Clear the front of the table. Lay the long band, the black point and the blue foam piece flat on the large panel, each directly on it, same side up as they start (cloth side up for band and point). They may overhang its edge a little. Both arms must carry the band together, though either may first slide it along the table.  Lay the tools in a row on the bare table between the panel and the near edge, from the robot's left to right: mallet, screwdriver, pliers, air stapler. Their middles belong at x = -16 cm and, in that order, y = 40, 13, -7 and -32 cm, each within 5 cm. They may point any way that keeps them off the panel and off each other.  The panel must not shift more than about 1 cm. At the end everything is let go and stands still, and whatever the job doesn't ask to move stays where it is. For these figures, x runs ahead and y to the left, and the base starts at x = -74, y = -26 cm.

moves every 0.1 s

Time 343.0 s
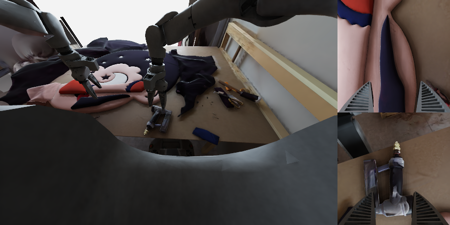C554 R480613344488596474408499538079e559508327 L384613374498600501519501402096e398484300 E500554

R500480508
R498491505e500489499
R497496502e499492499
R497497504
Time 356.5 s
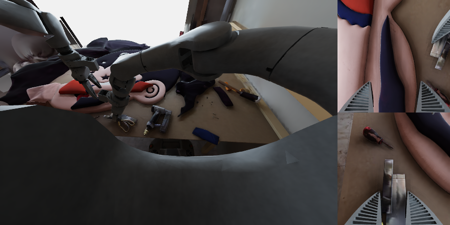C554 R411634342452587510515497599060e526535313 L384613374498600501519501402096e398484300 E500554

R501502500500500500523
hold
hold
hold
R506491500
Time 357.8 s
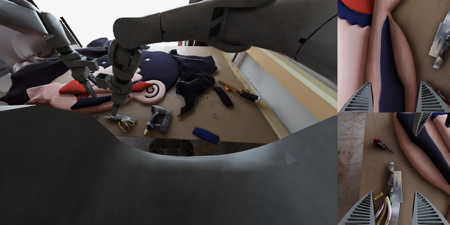C554 R424610339452587510515497599083e542523323 L384613374498600501519501402096e398484300 E500554

R504497501
hold
hold
R507501508500501500500e505498502
R524505532503503498500e514494505
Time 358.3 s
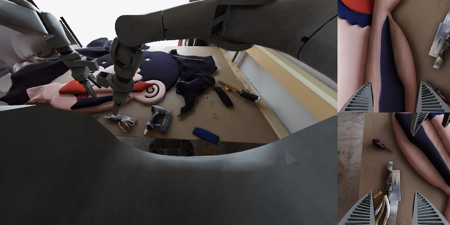C554 R427610342453587511516496599083e544522324 L384613374498600501519501402096e398484300 E500554

R549510564507506495500e526489508
R576509593510509492500e538482509
R605503612511511491500e551476508
R570497573507508495500e535484504
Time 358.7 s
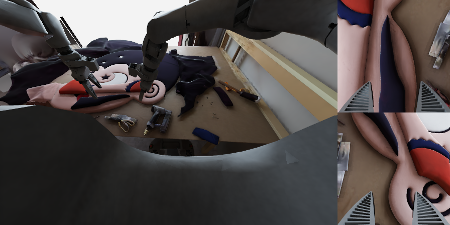C554 R457613377464589527526482595083e559515327 L384613374498600501519501402096e398484300 E500554

R587491575507510494500e540481501
R637489595509513490500e558474496
R603487570507510493500e543480496
R612479559506511494500e546479490
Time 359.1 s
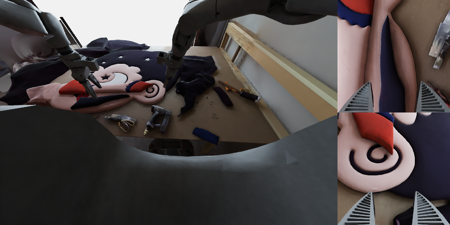C554 R500610406479589539536470588083e577508325 L384613374498600501519501402096e398484300 E500554

R666477561506514490500e564475479
R622480542504511493500e546482483
R619478523502512496500e545484477
R665481509500515494500e560483463
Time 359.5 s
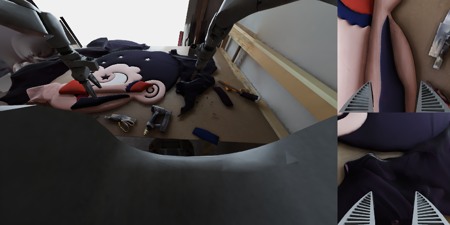C554 R558604420497589545546461580083e597501317 L384613374498600501519501402096e398484300 E500554

R618484503500512496500e543489472
R604486487499511499500e538493468
R633497463496513498500e548496455
R642505443494516499500e550501445
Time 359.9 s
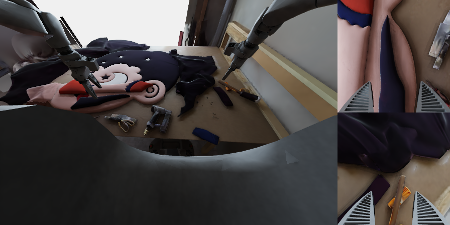C554 R612602410510591540558462572083e616499301 L384613374498600501519501402096e398484300 E500554

R608513435493513503500e540507448
R580519434493511505500e531511453
R555521441494508505500e522512461
R533518454495505505500e515510471
